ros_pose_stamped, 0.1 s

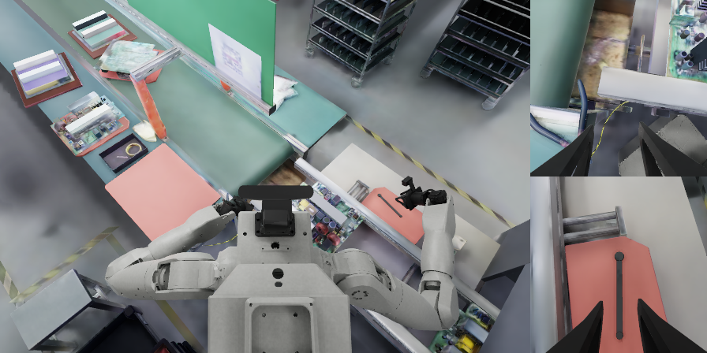R 452 -621 191, 47 34 -82, 59 -81 0, 34. L 413 94 173, 46 -35 -81, -58 -81 2, 45. Camera -178 37 1458, 50 -2 -86, 0 -100 2
right_pose: {position: {x: 0.4518, y: -0.6211, z: 0.1907}, orientation: {x: -0.907, y: -0.294, z: -0.287, w: 0.094}}
right_gripper: {position: 0.0341}
left_pose: {position: {x: 0.4127, y: 0.0936, z: 0.1727}, orientation: {x: 0.908, y: -0.286, z: 0.287, w: 0.103}}
left_gripper: {position: 0.0447}

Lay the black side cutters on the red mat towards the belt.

right_pose: {position: {x: 0.4518, y: -0.6212, z: 0.1906}, orientation: {x: -0.907, y: -0.294, z: -0.287, w: 0.094}}
right_gripper: {position: 0.0351}
left_pose: {position: {x: 0.4170, y: 0.1231, z: 0.1681}, orientation: {x: 0.930, y: -0.208, z: 0.295, w: 0.064}}
left_gripper: {position: 0.0445}
